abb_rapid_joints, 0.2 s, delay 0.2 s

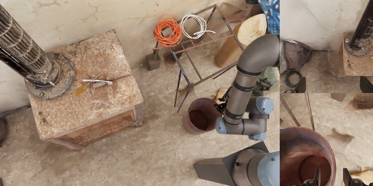R joints -114 -192 -113 49 114 -50, 308 -524 -359, 37 28 -88, 49 -87 -7, 40. L joints -44 -53 -111 -85 71 42, 370 424 511, 47 1 -88, 0 -100 -1, 88. Camera 166 -10 1050, 24 -10 -97, -38 -93 0
T_ROB_R: MoveAbsJ [-114.3,-192.1,-112.7,49.0,114.0,-50.0], vmax, fine, tool0;
T_ROB_R: g_MoveTo 40.5;
T_ROB_L: MoveAbsJ [-43.8,-52.9,-111.0,-85.5,70.9,42.3], vmax, fine, tool0;
T_ROB_L: g_MoveTo 87.6;

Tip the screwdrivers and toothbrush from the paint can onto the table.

T_ROB_R: MoveAbsJ [-122.7,-183.0,-124.7,48.3,115.9,-59.2], vmax, fine, tool0;
T_ROB_R: g_MoveTo 40.2;
